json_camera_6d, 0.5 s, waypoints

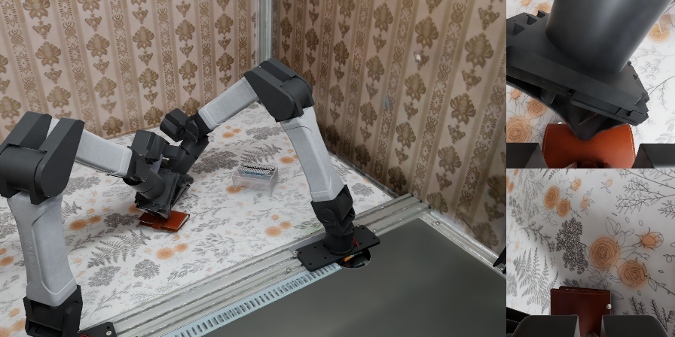R -212 98 1190, -60 80 10, 25 6 97, 0. L -221 114 1154, 19 33 92, 95 18 -26, 28. Camera 762, 0 -84 -55
{"right": {"position": [-0.212, 0.098, 1.190], "rotation": [-0.765, -0.602, 0.231, 0.246, 0.058, 0.967], "gripper": 0.000}, "left": {"position": [-0.221, 0.114, 1.154], "rotation": [0.250, -0.926, 0.284, 0.950, 0.177, -0.259], "gripper": 0.028}}

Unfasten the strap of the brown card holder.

{"right": {"position": [-0.202, 0.113, 1.189], "rotation": [-0.776, -0.579, 0.251, 0.266, 0.060, 0.962], "gripper": 0.000}, "left": {"position": [-0.224, 0.120, 1.152], "rotation": [0.250, -0.921, 0.298, 0.950, 0.172, -0.262], "gripper": 0.014}}
